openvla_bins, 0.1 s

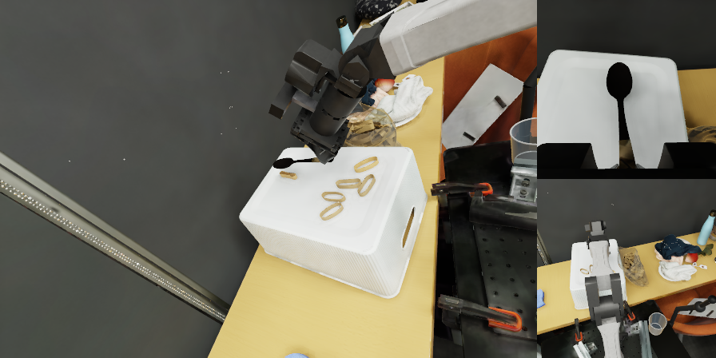R 126 -48 570, -19 40 89, 43 -78 45, 16. Camera 582, -48 -66 -58

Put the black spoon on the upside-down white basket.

131 129 133 127 129 128 0
